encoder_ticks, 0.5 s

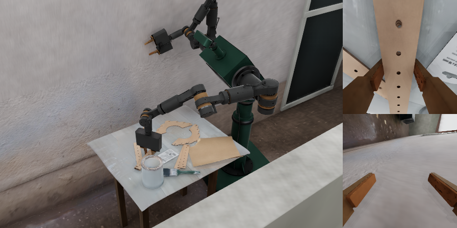R joints 125 97 77 148 158 44 110, 377 -397 367, 94 0 -35, 35 -1 94, 72. L joints 142 -89 -125 -42 45 -55 -71, 564 204 13, 0 0 -100, -70 72 0, 34. Camera 914 1539 1224, -28 -78 -56, -94 34 0
3468,3154,2919,3729,3849,2552,3294,72,3660,1034,622,1575,2556,1418,1241,34

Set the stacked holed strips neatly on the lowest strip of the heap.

3468,3154,2919,3729,3849,2552,3294,72,3644,1028,614,1583,2552,1395,1242,0
